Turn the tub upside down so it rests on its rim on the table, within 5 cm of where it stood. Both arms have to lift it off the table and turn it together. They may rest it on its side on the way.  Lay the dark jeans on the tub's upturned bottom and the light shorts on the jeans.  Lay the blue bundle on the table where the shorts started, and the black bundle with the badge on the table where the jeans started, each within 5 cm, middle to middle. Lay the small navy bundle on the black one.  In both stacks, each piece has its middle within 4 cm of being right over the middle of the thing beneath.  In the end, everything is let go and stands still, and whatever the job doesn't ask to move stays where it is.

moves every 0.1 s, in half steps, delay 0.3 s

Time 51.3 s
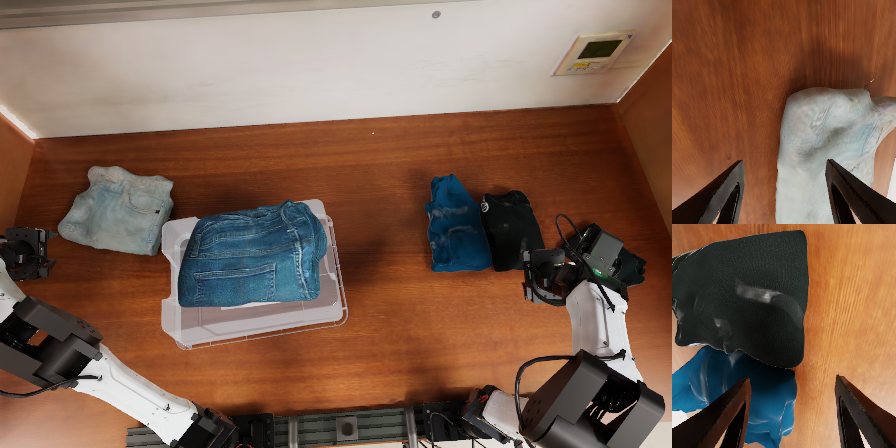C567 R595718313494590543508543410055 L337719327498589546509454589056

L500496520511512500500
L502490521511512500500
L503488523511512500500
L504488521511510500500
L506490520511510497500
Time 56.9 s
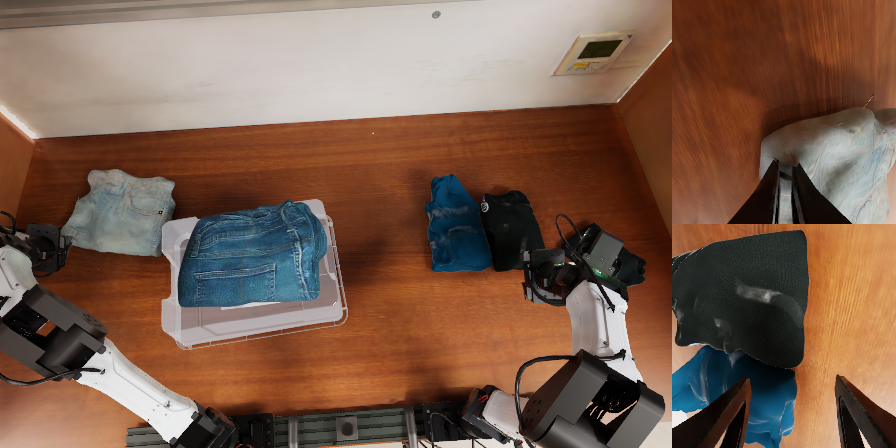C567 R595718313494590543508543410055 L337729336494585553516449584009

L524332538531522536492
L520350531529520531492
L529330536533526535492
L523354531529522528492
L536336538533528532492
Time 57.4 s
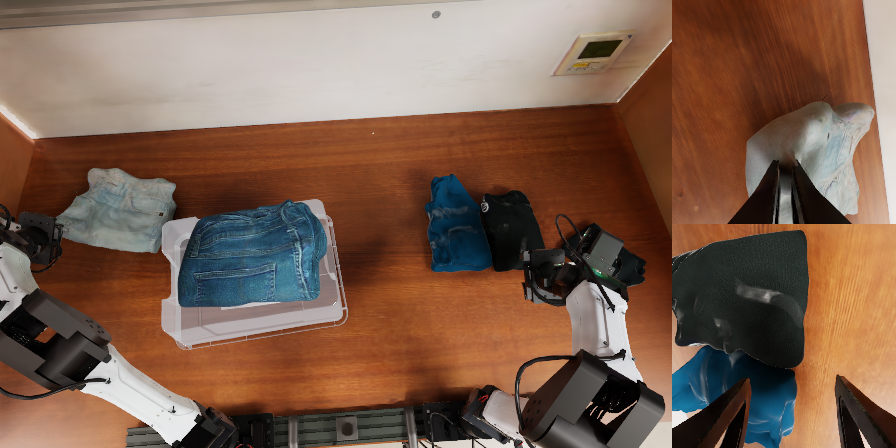C567 R595718313494590543508543410055 L340714339487579560527445579009

L531352534531526528492
L544328543537532534492
L539346535534528528492
L551326542537534531492
L544346532531528525492
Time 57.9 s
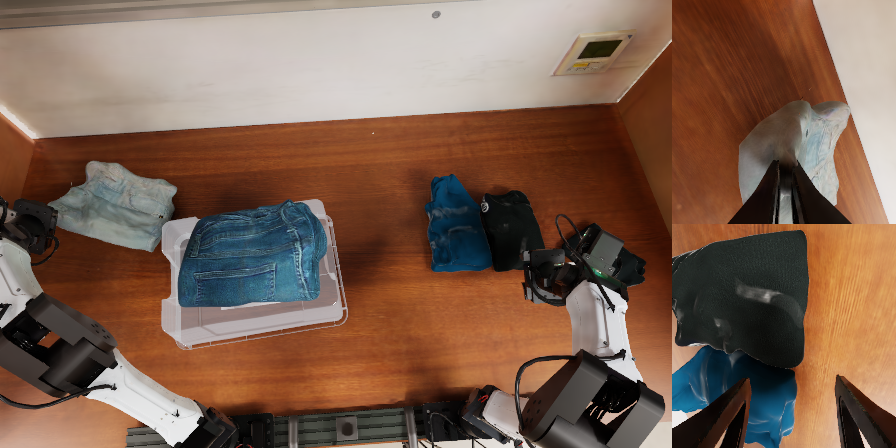C567 R595718313494590543508543410055 L343703343484573567539442572009

L534362525529524522492
L546336536536530527492
L541340532534528525492
L538342529533526524492
L531350525531522522492
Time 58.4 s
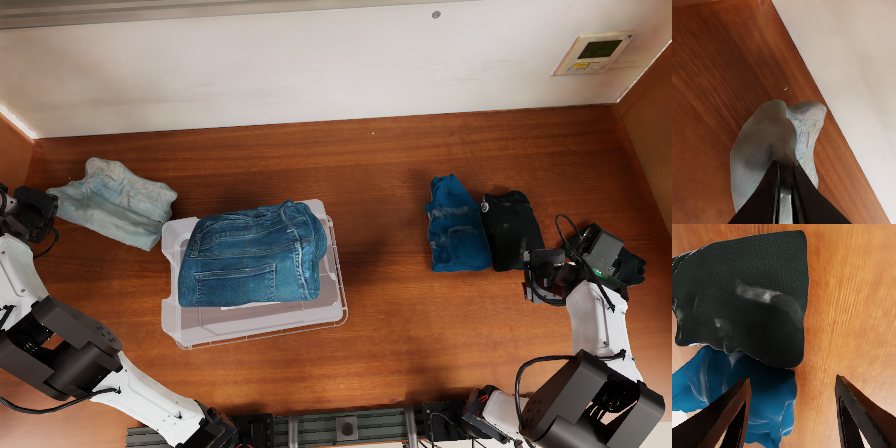C567 R595718313494590543508543410055 L346696346486569572548441565009

L524358518530518521492
L541326532536526524492
L543326531536526524492
L537342525533522521492
L548342528533526521492
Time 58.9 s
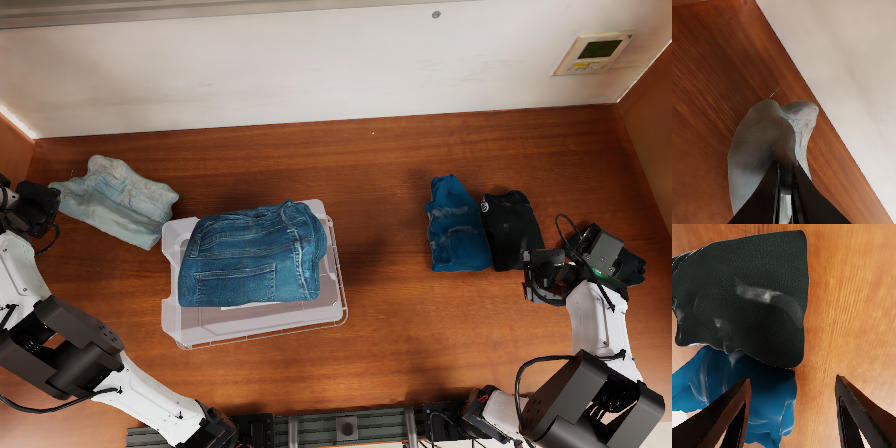C567 R595718313494590543508543410055 L349692349490566575553440560009

L553344532531530519492
L548360528530526518492
L551364531530528518492
L544386521526524514492
L541386521526524514492
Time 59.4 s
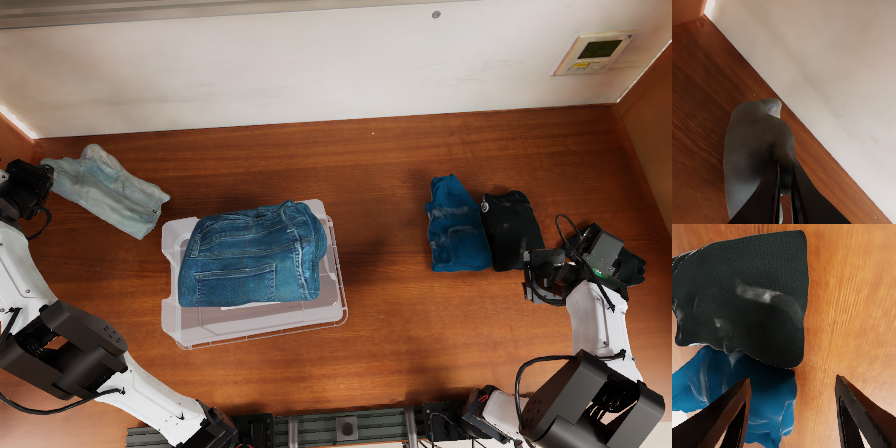C567 R595718313494590543508543410055 L355675356495556583563438546009

L533408515523520511492
L527430510518516507492
L524444507514514506492
L523446508514512506492
L521444507514512506492
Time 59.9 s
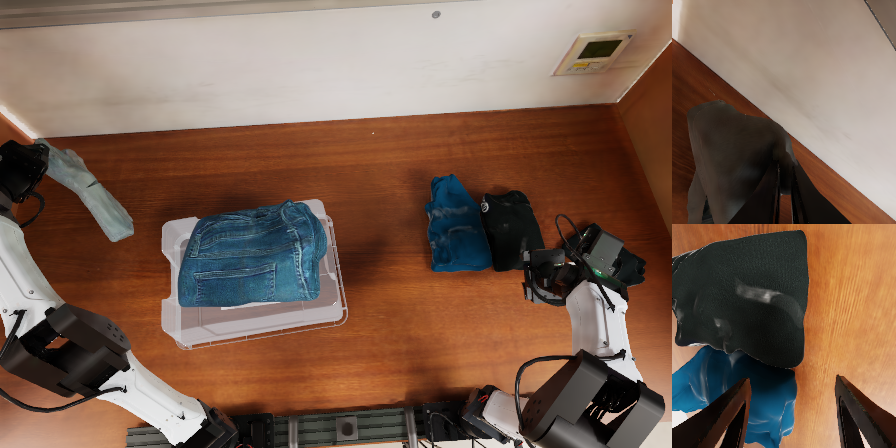C567 R595718313494590543508543410055 L358666358498551586568438539009

L520444508516512507492
L517450505514510506492
L510466501510506504492
L507472499507504504492
L504474499504502504492
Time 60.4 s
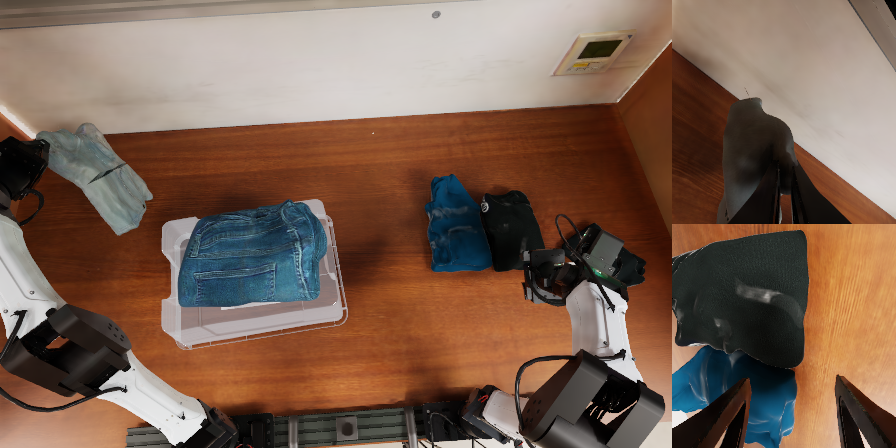C567 R595718313494590543508543410055 L360663359501548588570437534009

L503478497
L501482496
L501494496
L501496496
L501496496
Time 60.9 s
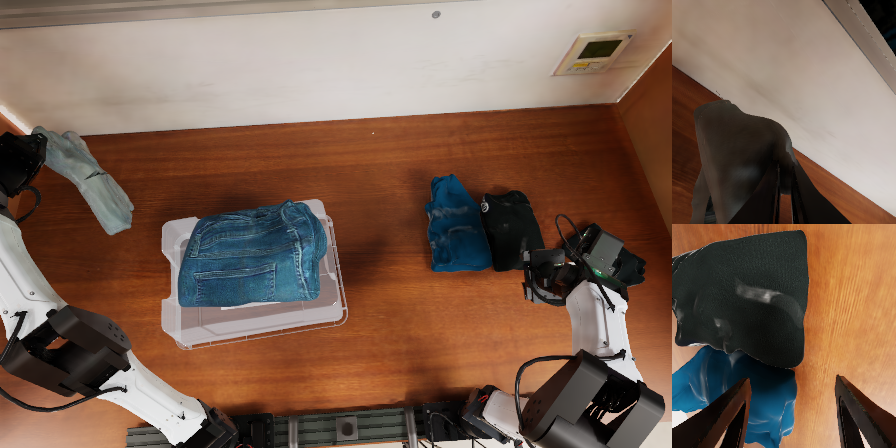C567 R595718313494590543508543410055 L361660359502546589572437531009

L501496496
L501496496
L500496497
L500496497
L500494497
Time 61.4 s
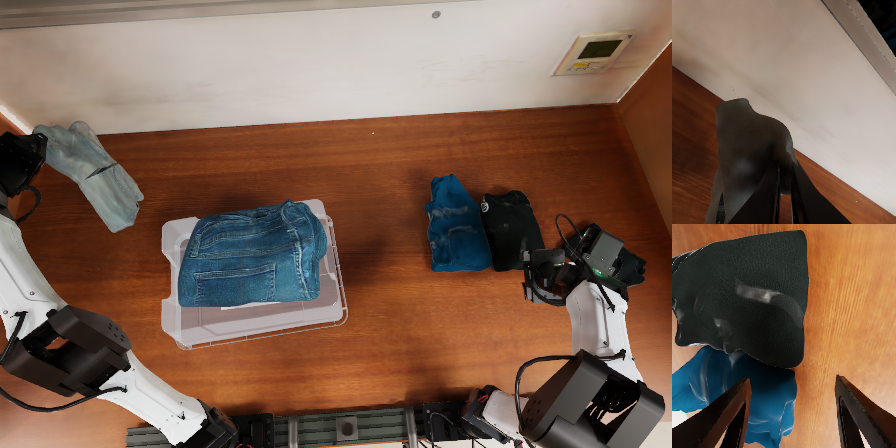C567 R595718313494590543508543410055 L361660359502546589572437531009

L500494497
hold
hold
L497506500
L497506500
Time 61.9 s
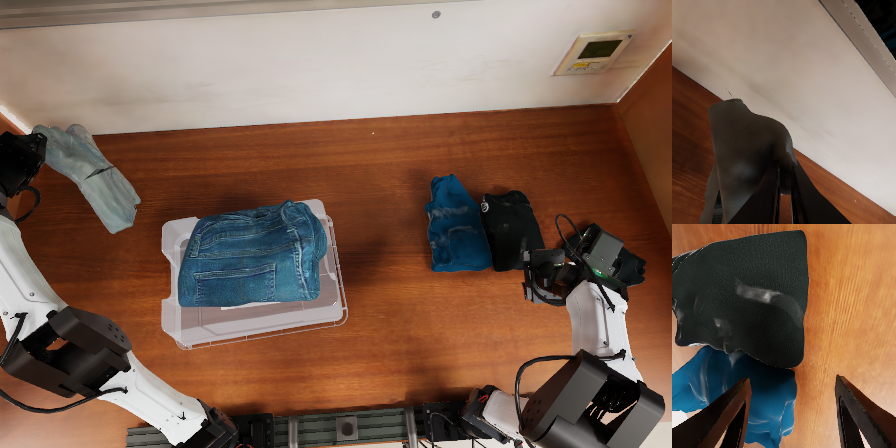C567 R595718313494590543508543410055 L361659359502545589572437530009

L497506500
L497506500
L497506500
L503500503
L511496506
